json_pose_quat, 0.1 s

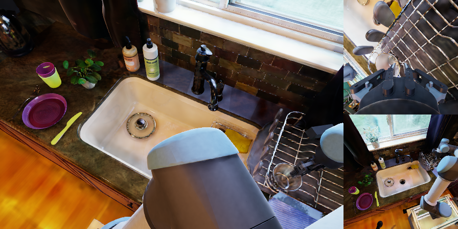R -261 -536 109, 20 21 -96, -68 -68 -29, 26. Camera -18 -148 805, 27 -47 -84, -88 -48 -1
{"arm": {"position": [-0.261, -0.536, 0.109], "rotation": [0.136, -0.914, 0.378, -0.055], "gripper": 0.026}}

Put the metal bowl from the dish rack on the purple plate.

{"arm": {"position": [-0.261, -0.535, 0.106], "rotation": [0.138, -0.914, 0.378, -0.055]}}
